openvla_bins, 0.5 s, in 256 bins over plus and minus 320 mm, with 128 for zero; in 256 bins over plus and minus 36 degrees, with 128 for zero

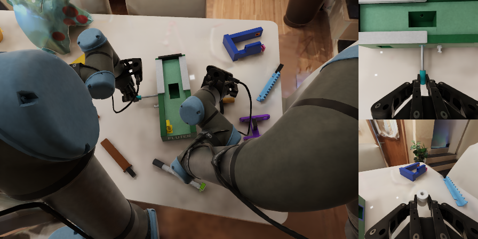R 189 -155 859, 52 -45 73, 83 45 -32, 30. L -176 -88 881, 24 44 87, 10 88 -47, 17. Camera 758, -8 -46 -88

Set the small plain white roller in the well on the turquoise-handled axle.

118 125 134 110 100 155 0 128 128 128 128 128 128 0
